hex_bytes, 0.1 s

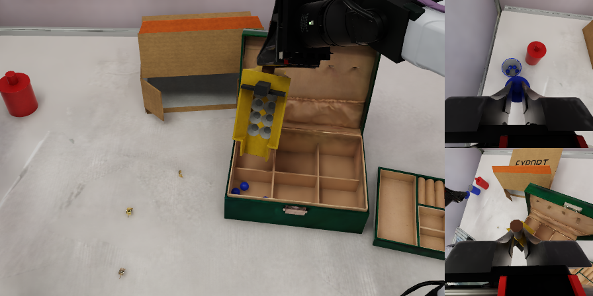R 71 446 591, -52 55 66, 86 32 40, 18. L -453 593 628, -9 45 89, 99 -2 11, 18. Camera 699, 1 74 67, 100 -1 0

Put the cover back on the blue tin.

800800800800800800F128037F080280E8007F9EDD
